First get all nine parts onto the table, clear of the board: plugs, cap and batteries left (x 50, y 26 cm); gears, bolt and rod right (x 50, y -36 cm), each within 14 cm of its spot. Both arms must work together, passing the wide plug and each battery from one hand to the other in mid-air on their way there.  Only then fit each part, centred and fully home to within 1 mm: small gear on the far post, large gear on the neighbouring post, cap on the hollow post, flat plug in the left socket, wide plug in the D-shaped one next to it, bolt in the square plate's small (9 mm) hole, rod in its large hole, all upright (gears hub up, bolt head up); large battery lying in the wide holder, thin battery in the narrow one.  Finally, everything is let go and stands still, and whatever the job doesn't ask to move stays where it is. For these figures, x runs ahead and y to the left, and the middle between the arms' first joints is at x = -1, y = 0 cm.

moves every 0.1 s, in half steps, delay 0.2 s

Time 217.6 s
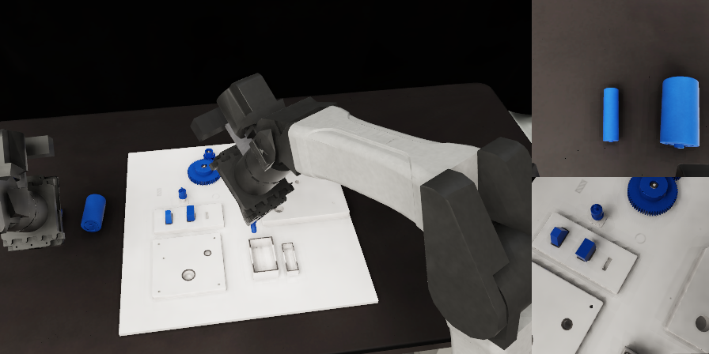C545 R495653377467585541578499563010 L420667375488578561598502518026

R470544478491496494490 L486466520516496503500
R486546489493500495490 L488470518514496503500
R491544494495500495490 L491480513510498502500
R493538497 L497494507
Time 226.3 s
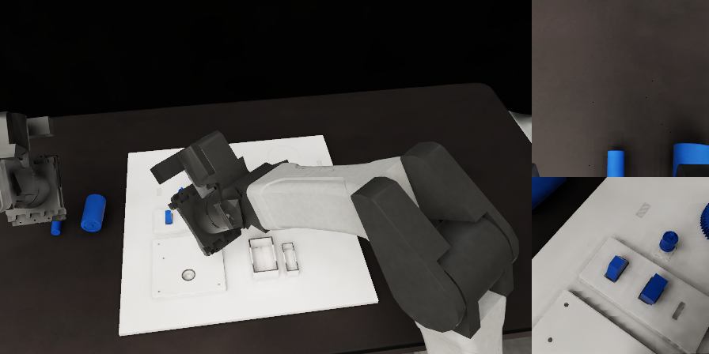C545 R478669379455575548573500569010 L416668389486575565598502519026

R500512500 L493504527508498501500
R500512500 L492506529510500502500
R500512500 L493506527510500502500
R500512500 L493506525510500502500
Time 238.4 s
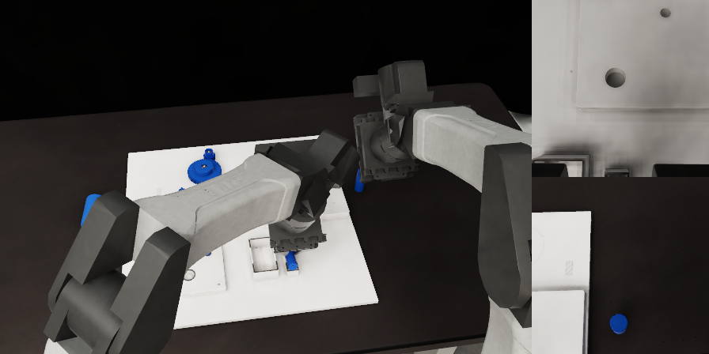C545 R548657404492575565599499512030 L513670374492585552599502513011

hold
hold
L500496500
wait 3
L502496502
L501498504498500500490
R493508525 L502498509
R485516548500498502500 L502498511
R487518546 L502498511
R491532535 L500498508
R492536523 L501496506
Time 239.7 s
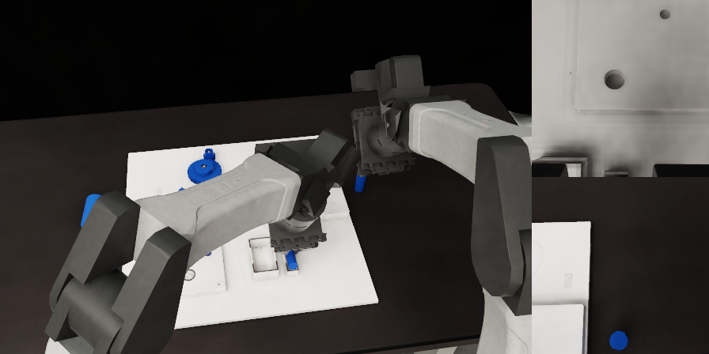C545 R547657409492575566599499512030 L513670374492585552599501514011

R491534527 L501496506
R493522527 L501496506
R492514529507498503500 L501496506500500500490
R492506531510498502500 L501498504502500500490
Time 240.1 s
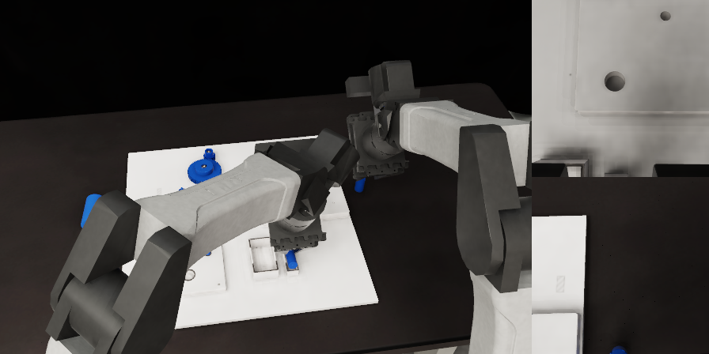C545 R547664411493578562599499512030 L513670375492585552599501514011

R492504533512498502500 L501498504504500501490
R490508531510498502500 L501498504506500501490
R492510529507498503500 L501500504508500501490
R491510527507498503500 L502500502514500503490
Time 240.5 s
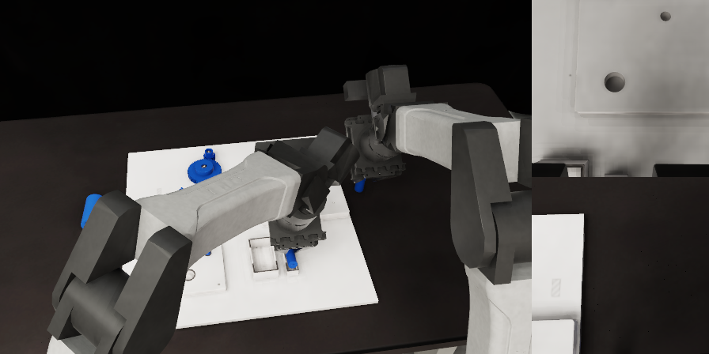C545 R547667413493578562599499512030 L513670375491585552599502514011

R491508527507498503500 L502502500520500502490
R492502521508498501500 L500498502520500502490
R494498519510498502500 L499494506516498501490
R492494519510498502500 L499494506512498502490
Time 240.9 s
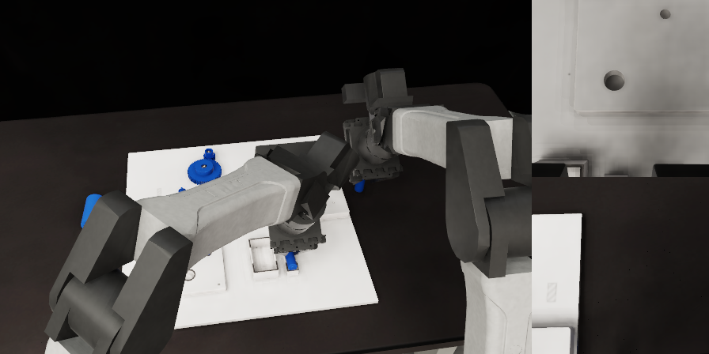C545 R546669415493578562599499512030 L513671374492584554599501513011

R493494517507498503500 L499496504510498502490
R493496513507498503500 L497496506510498502490
R493496513506498503500 L497496506510498502490
R496498511506500501500 L497496506508498501490
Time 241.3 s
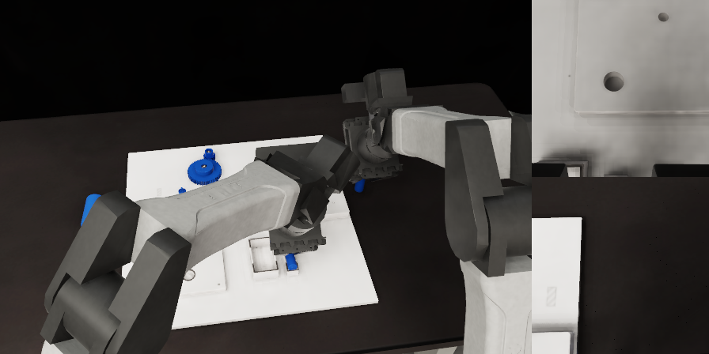C545 R546669416493577563599499512030 L513671375492583556599501513011

R497500507 L499496504506498501490
R497502504 L500496502
R498504500 L502496502
R496506497 L502496502
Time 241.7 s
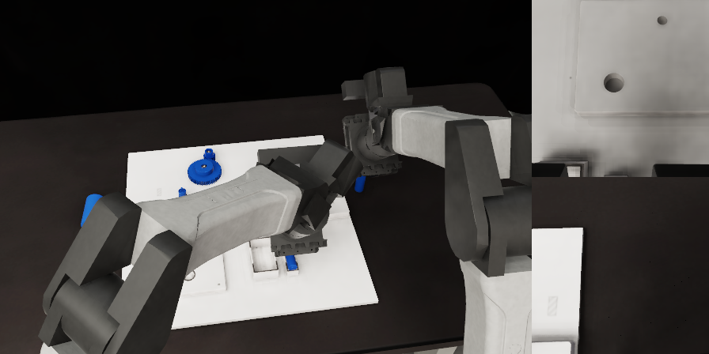C545 R546668418492575565599499512030 L513671375490581558599503513011

R497506495 L502496502
R499504496 L502496502
R497502495 L502496502
R497502495 L502496502
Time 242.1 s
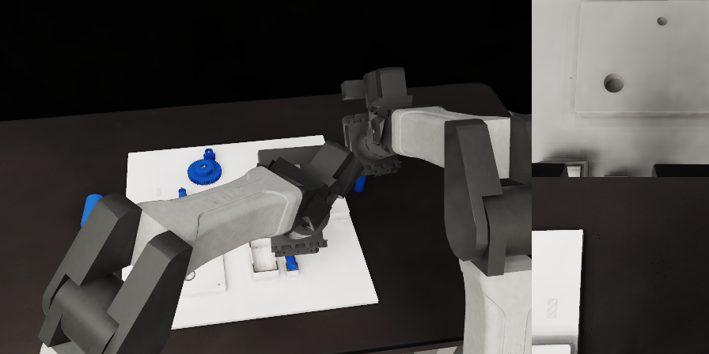C545 R546668418492575566599500512030 L513671375490580559599503513011

R497502495 L502496502
R499502496 L502496502
R501502496 L502496500
R501502496 L502496502
R501502496
R500500498500500500470 L500498502500500498514
R500500500500500500470 L498500502500500500509
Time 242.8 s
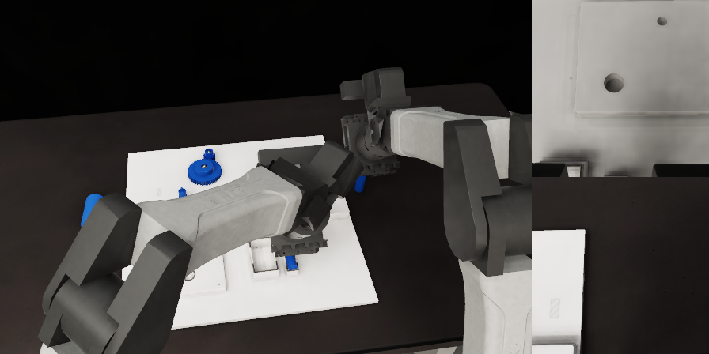C545 R545668418492575566599500512030 L513671375490580559599503513011

R500500500500500500483 L498500502500500500509
R500500500500500500487 L493504495498500502495
R500500500500500500487 L490494486495500503500
R500500500500500500487 L492484480495500503500
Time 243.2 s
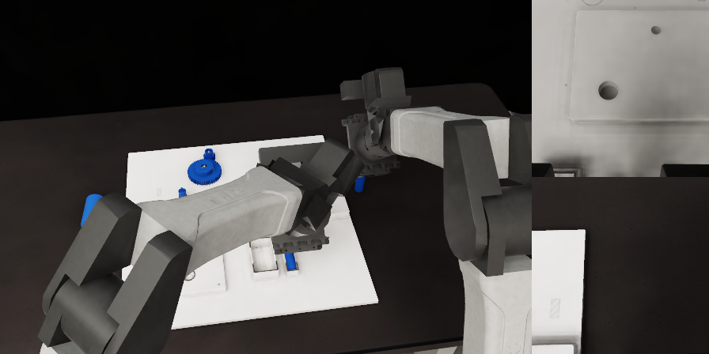C545 R545668418492575566599500512014 L514670376491579561599501513018

L493468474493500503500
L494452466493500503500
R500496500 L496444446493500503500
R500492500 L499442433495498503500
R500488498 L502446425
R500488498 L499468429493500507500
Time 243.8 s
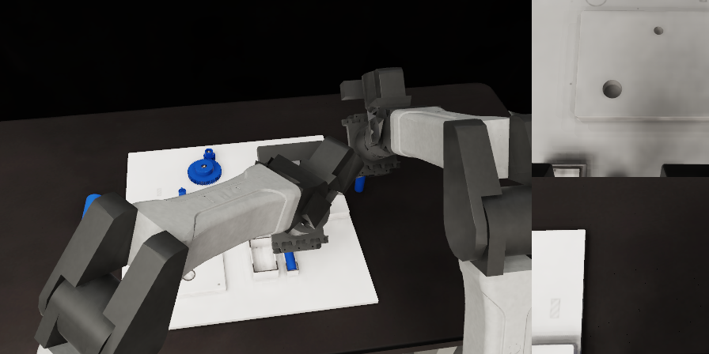C545 R545668418492575566599500512014 L514667375491579561599500514018

R500482498 L489490431488500510500
R500478498 L480504435486498512500
R500474498 L474504434484498511500
R500470498 L479496437486500510500
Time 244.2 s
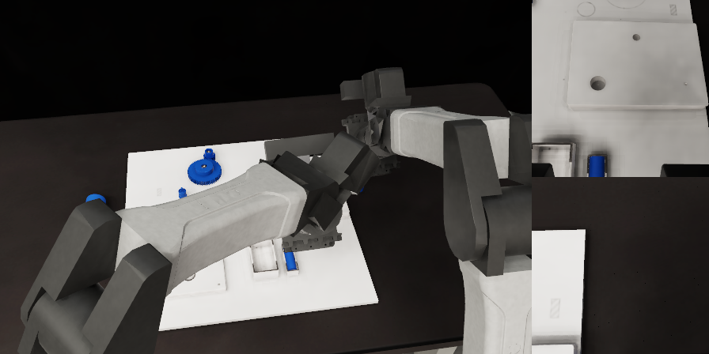C545 R545668418492575566599500512014 L517661370494577564599497513018

R500468498 L485488440488500508500
R500464500 L487486442490500508500
R500460500 L487488442490500508500
R500458502 L482492444488500510500
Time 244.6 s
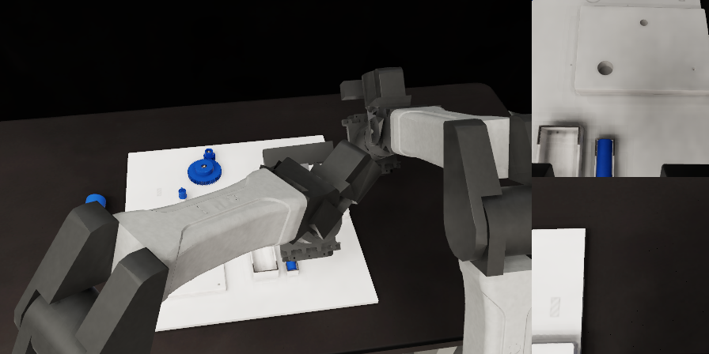C545 R545668418492576565599500512014 L517661367493578562599498514018

R500462500 L481498450488500510500
R500464500 L478498455488500510500
R500466500 L478500457488500510500
R500464500 L479498459488500510500
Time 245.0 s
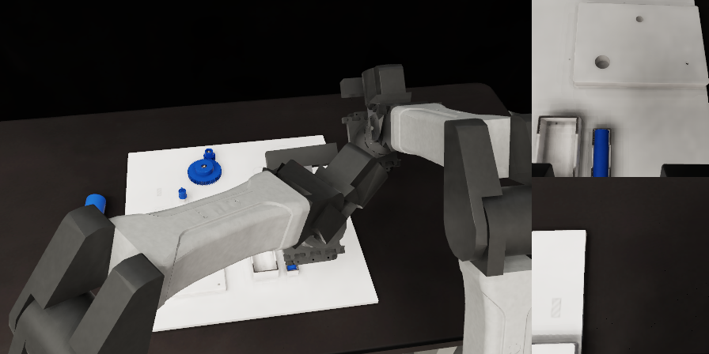C545 R545667418492576565599500512014 L518660364494578562599497514018

R500464502 L479498459488500510500
R500466502 L479498459490500510500
R500470502 L482498464490500510500
R500476500 L483500472492500509500
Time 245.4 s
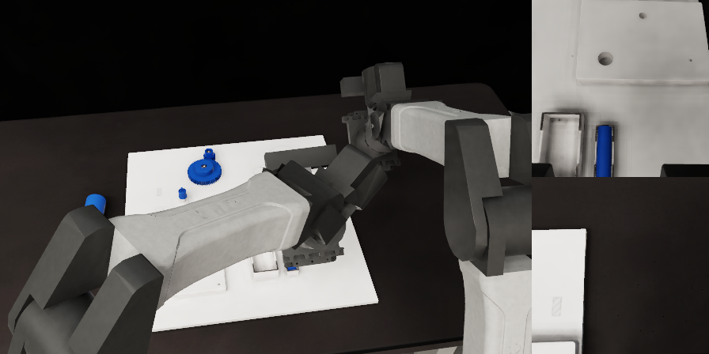C545 R545667417492576564599500512014 L517660364493578562599498514018

R500482502 L487504483493500507500
R500492502 L489504492495500505500
L494504497
hold
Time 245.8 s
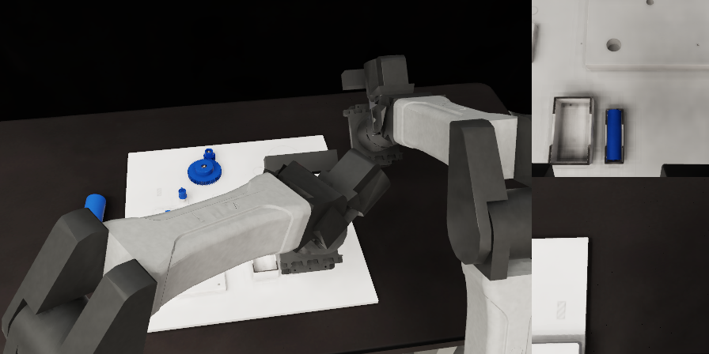C545 R545663418492575565599500512014 L516659360491580559599501514018

L501500504
L503500505
L503500505
L503500505
L503500505
L503500505
L503500505
L503500505
L503500505
L460500517
L417498527
L381498534500504498508
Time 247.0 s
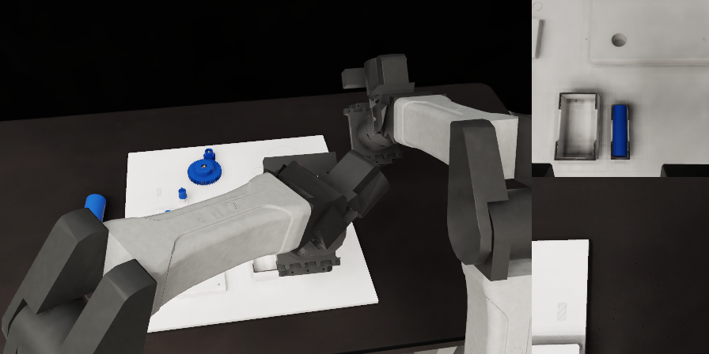C545 R545663418492575566599500512014 L515660359489581558599503514018

L368490542501506496508
R484468487496490499490 L382486543503510493507
R468432474494482497490 L397490539503516493500
R437434445493472497490 L404496535501518494506
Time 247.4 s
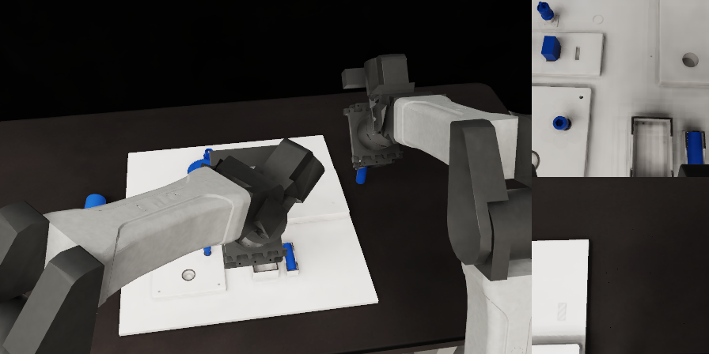C545 R545663418492575566599500512014 L497660362485581556598506518027

R409440424495464495490 L400500534501520494505
R392464404493460495490 L396500533501520494506
R393498390487460493490 L392498532501520496500
R402526386481462490490 L394496533501520496506
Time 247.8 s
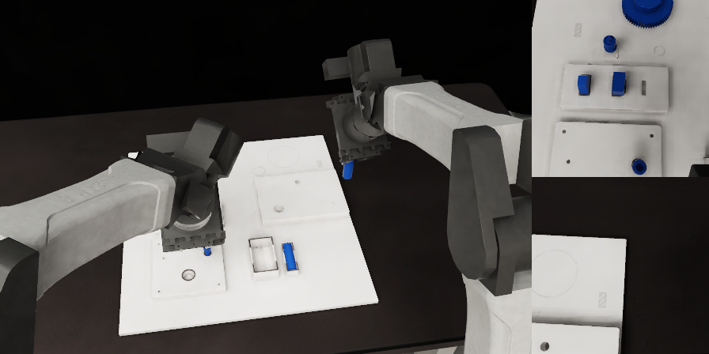C545 R538655413487576564598499520014 L477659368486581557598504518033

R410534387480464490490 L396496533503522496500
R411526389484464489490 L395500529501522496506
R408514393487464491490 L395500529501522496500
R410506395489464492490 L410500526501522496506
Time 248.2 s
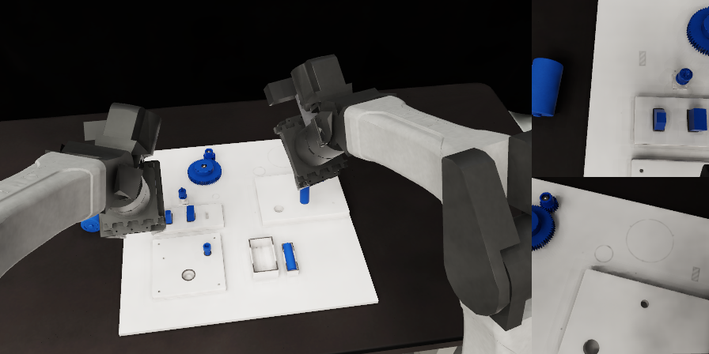C545 R516654396475579556591499542014 L453658375486581557598504517039

R412504398489466492490 L424500526503522496500
R414510398488468490490 L450500527503522496500
R416512396486468489490 L468498531503520496500
R428510409488474490490 L484500532503516496500
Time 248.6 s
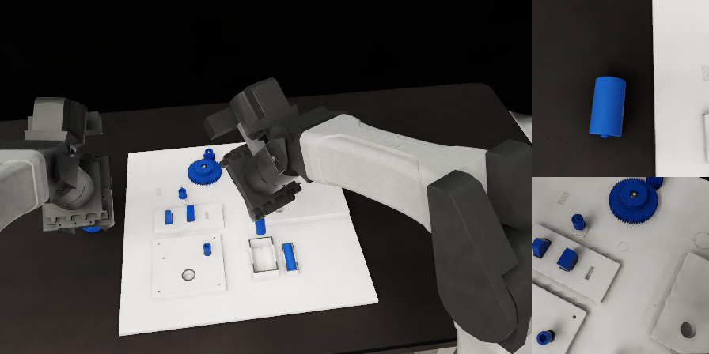C545 R497655380466582546580499560014 L435658376488582556599504515045

R438506429489480492490 L491508525501514496500
R456506455493486495490 L499518516499512496500
R467510471493492495490 L502520513499510496500
R483518483493496493490 L504518513499510496500
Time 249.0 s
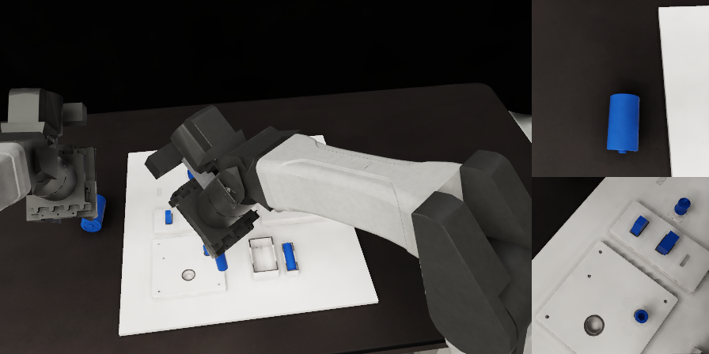C545 R483654365461584537568500573014 L431656379490580559599504511045

R490520488494498491490 L504518513499508496500
R497522493494498491490 L504518513499508496500
R500522498494500491490 L502518513499508496500
R502522500495500493490 L502514511498506498500
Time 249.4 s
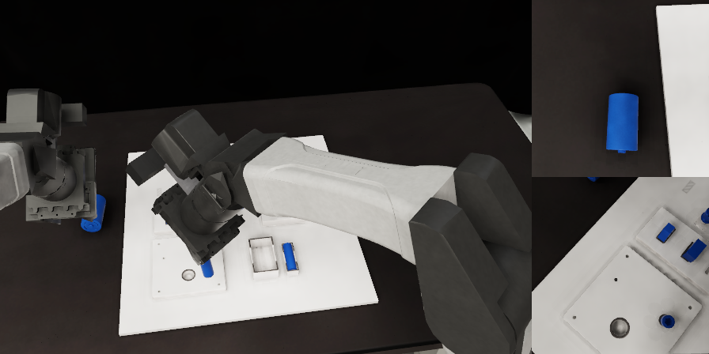C545 R479653362459584535566500576014 L431656379491581559599503510045

R502522502495500493490 L502504511
R502522502495500493490 L502496509
R502522502495500493490 L501492506
R504520501495500493490 L502496502
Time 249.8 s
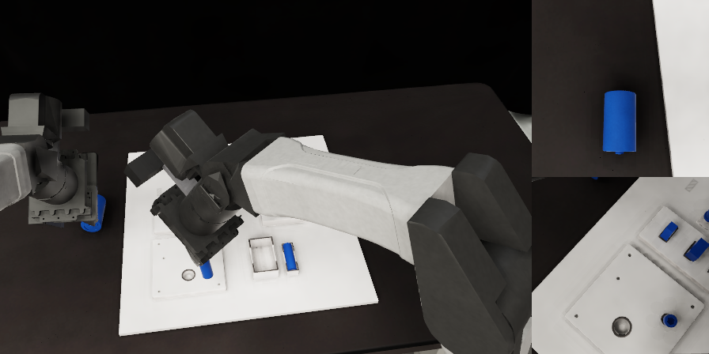C545 R479653361460585534565500576014 L431659379494582557600502508045

R504510501
hold
R499496504
R499498504
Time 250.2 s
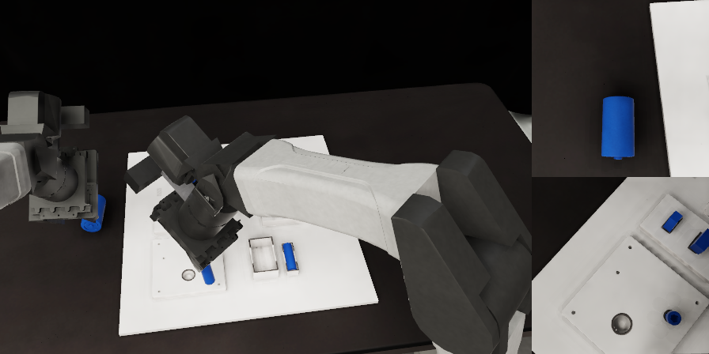C545 R480657361463587532565500576014 L431658380494581558600502507045

hold
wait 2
R482508519
R467514534
R457516545
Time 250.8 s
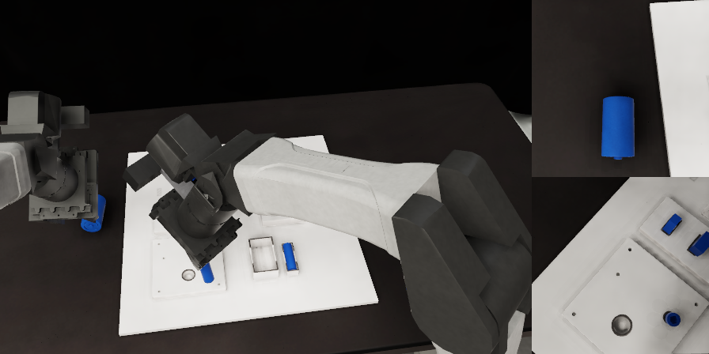C545 R479656361462587532565500576014 L431658380494581558600502507045

R464516540
R474510528
R487514516
R497518507
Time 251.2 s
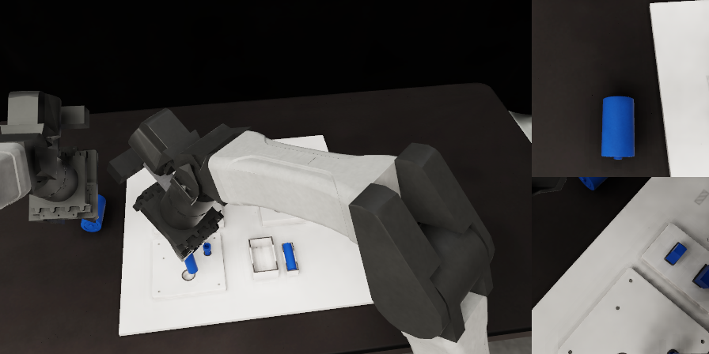C545 R473659367462587532565500576014 L431658380494581558600502507045

R501522504
R501524504
R501526504
R499526504
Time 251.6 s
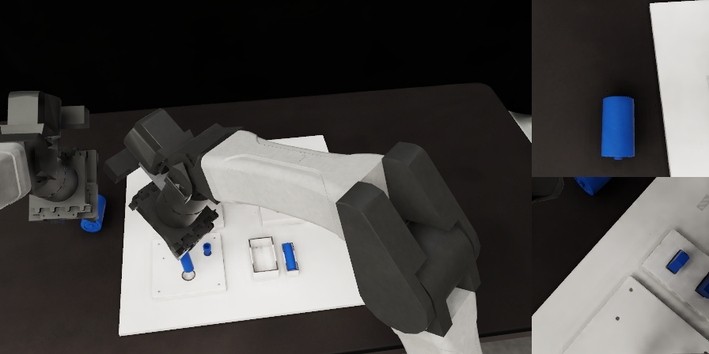C545 R471660369463587532565500576014 L431658380494581558600502507045

R499528504
R499530504
R501528504
R499526506
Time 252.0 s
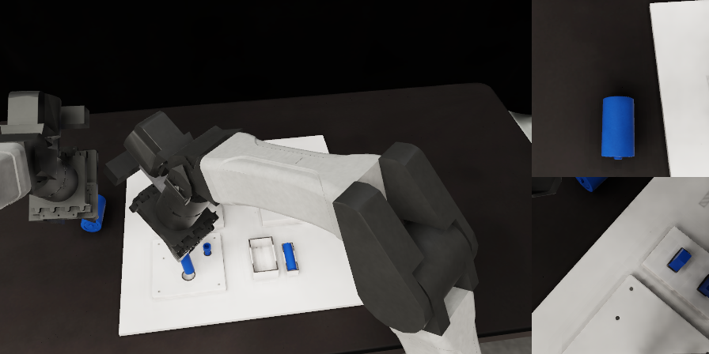C545 R471662369463587532565500576014 L431658380494581558600502507045

R499522506
R497520506
R499518506
R499518506
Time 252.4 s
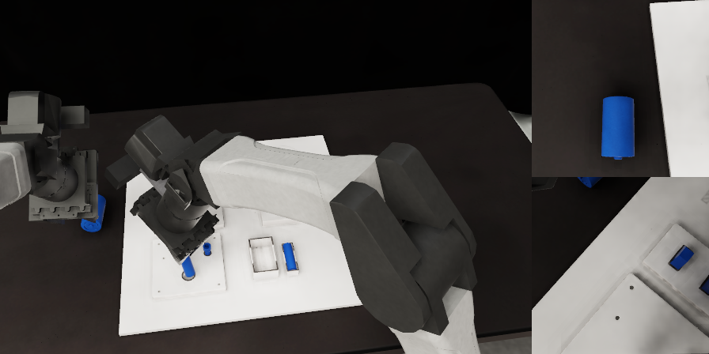C545 R471663369463587531565500576014 L431658380494581558600502507045

R501518506
R499518504
R500514502
R499508504
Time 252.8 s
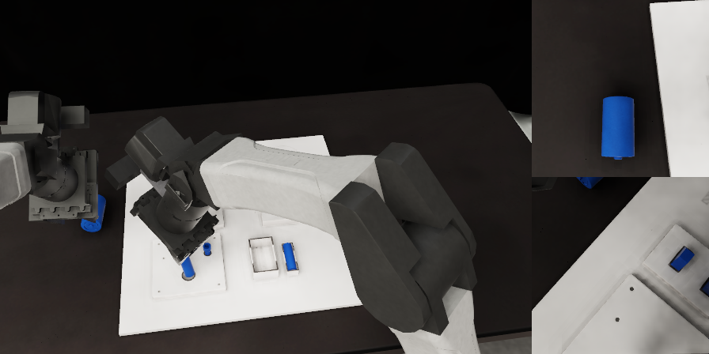C545 R471664369463587532565500576014 L431658380494581558600502507045

R497502504
hold
hold
hold
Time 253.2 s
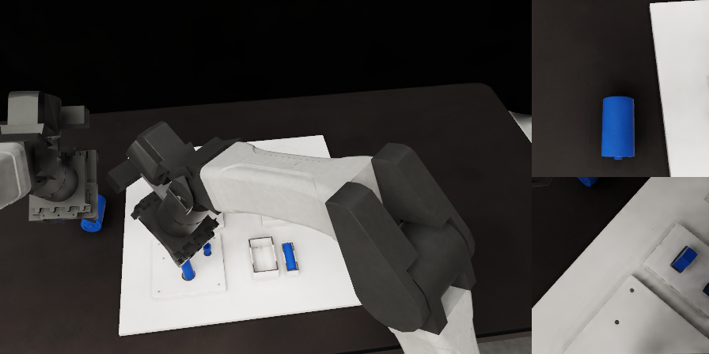C545 R471665369462587532565500576014 L431658380494581558600502507045

hold
R502502498
R500504498
R500506500
R498504502
R496506501
R495506503
R498504502503500505490
R500502500507500507490
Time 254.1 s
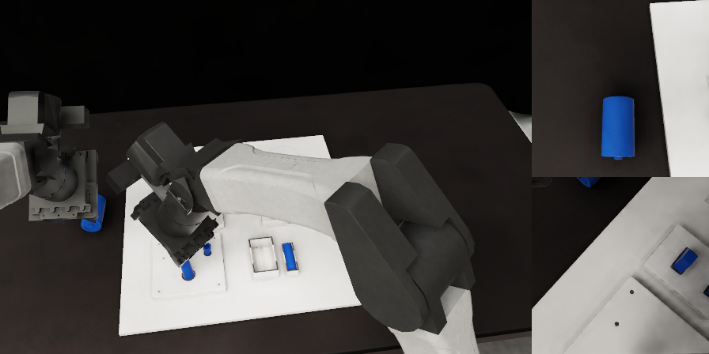C545 R470666369462587533565500576014 L431658380494581558600502507045

R500496498508500510490
R501496496510500512490
R503496496510500512490
R503494496510500512490
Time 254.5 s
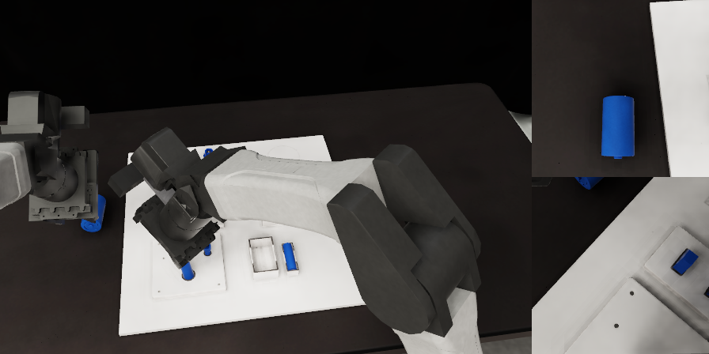C545 R470667369460585535565500576014 L431658380494581558600502507045

R503492496510500512490
R503492496510500512490
R503492496510500512490
R503492496510500512490
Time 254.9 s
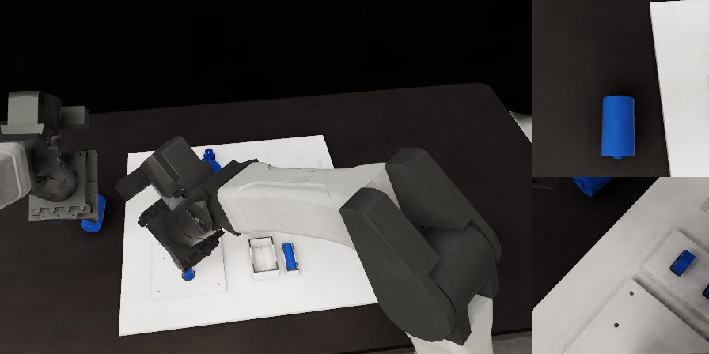C545 R471667369455580539565500576014 L431658380494581558600502507045

R501494496508500510490
R500494498505500507490
R500494498
R500494498
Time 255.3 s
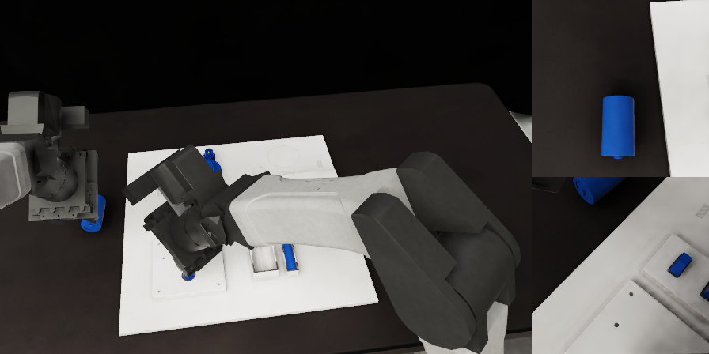C545 R471667369451576543565500576014 L431658380494581558600502507045

R500494498
R500494498
R500494498
R500494498
R500494498
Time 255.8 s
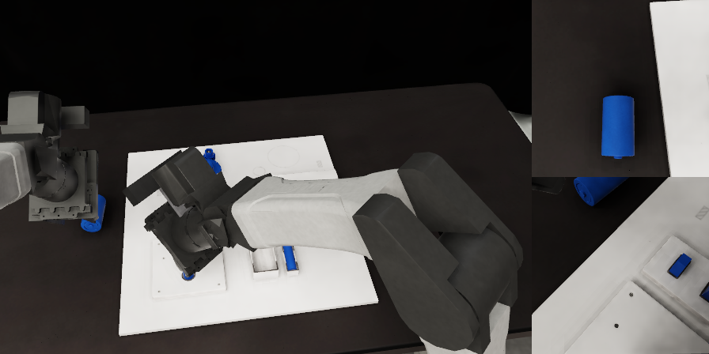C545 R471667369450575543565500576014 L431658380494581558600502507045

R500494498
R500494498
R500494498
R500494498
R500496498 L496508530
R500498498 L495516558
R500500498 L495524578
L498540555
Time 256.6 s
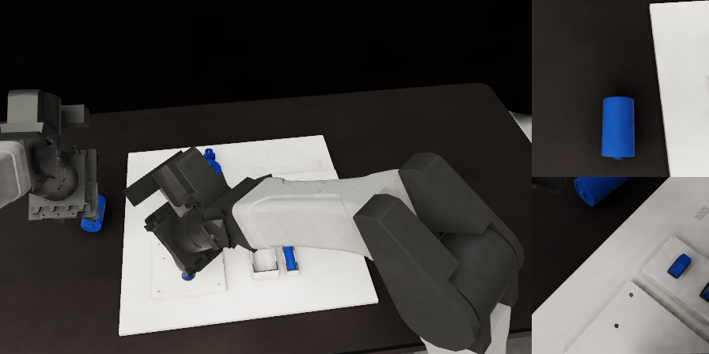C545 R471667369450575543565500576014 L431657382494580559600502507045

R500502500 L498566530490500498500
R500504500 L499572518490500498500
R500506498 L499570526494500499500
R500506500 L499558526
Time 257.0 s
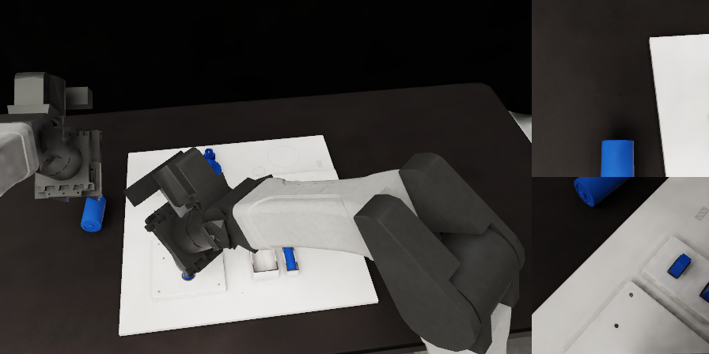C545 R471667369450575543565500576014 L431658391494580560600502507045

R500506500 L498548530
R500506500 L498538534
R500506500 L497536536
R500506500 L498540534
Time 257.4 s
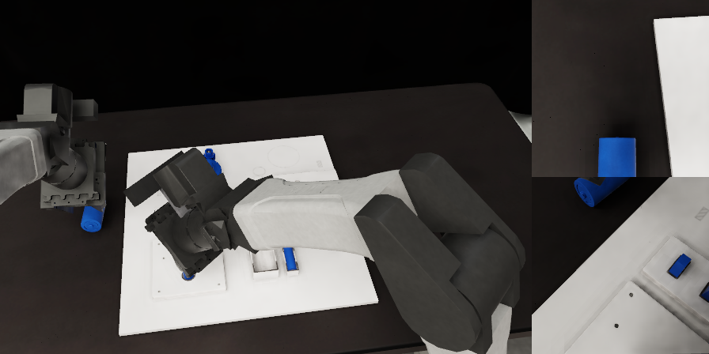C545 R471667369450575544565500576014 L431664391494582557600502507045

R500506500 L498544530
R500506500 L497544528
R500506500 L497542528
R500506500 L497536526
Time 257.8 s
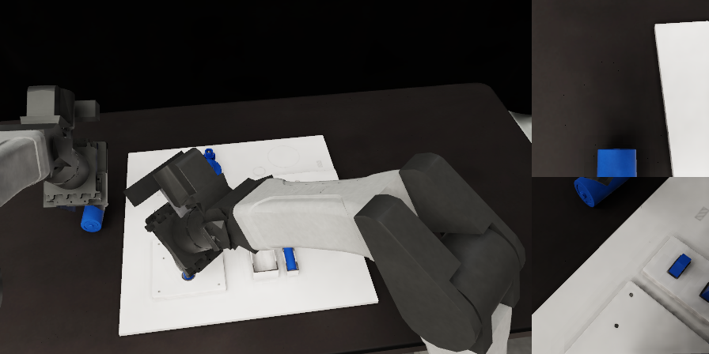C545 R471667369450575544565500576014 L430666393494581558600502507045

R500506500 L497532524
R500506500 L498528522
R500506500 L498528520
R500506500 L498528520
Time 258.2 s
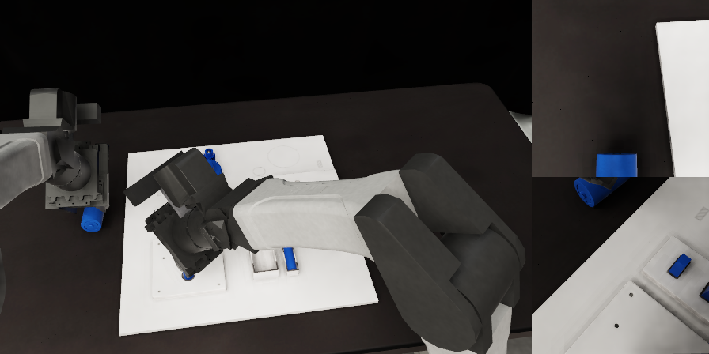C545 R471667369450575544565500576014 L430668394494581558600502507045

R500506500 L498528520
R500504500 L499526514
R500504500 L499516508
R500504500 L499504506
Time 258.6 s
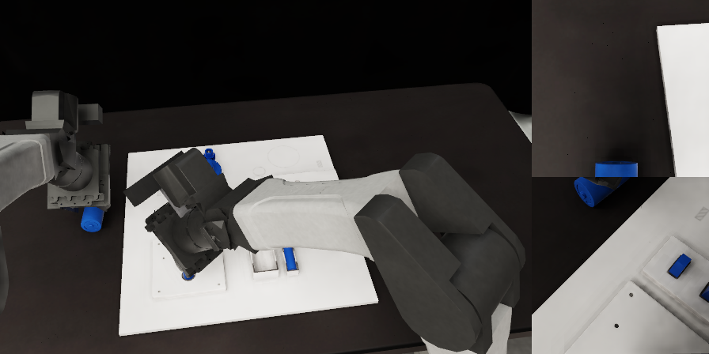C545 R471667369450575544565500576014 L430670396494581558600502507045

R500504500 L499498504
R500504500
R500504500
R500504500
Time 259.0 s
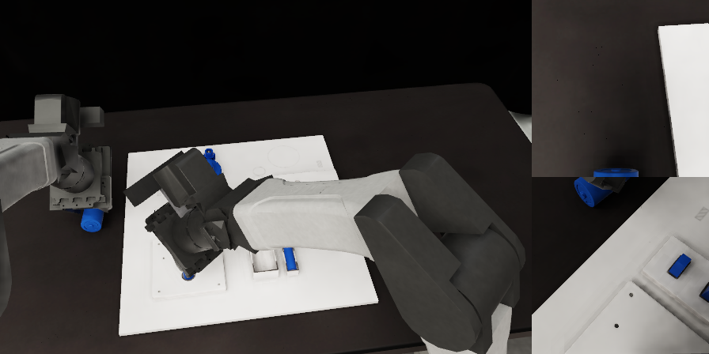C545 R471667369450575544565500576014 L430671397494581559600502507045

R500504500
R500504500
R500502500500500500517 L500500498498500500460
R500500500500500500517 L500500500500500500460
R498500500500500500516 L500500500500500500468
R498492500 L500500500500500500472
